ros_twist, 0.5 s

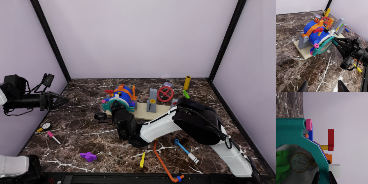R 312 109 148, 94 35 0, 1 0 100, 13. L 264 323 220, 43 -82 -38, -72 -56 41, 44. Camera -173 -25 634, 76 3 -65, 2 -100 -2

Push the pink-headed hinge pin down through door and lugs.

right_twist: {linear: {x: 0.013, y: -0.002, z: -0.001}, angular: {x: 0.00, y: 0.00, z: 0.00}}
right_gripper: {position: 0.000}
left_twist: {linear: {x: 0.000, y: 0.000, z: 0.000}, angular: {x: 0.00, y: 0.00, z: 0.00}}
left_gripper: {position: 0.044}
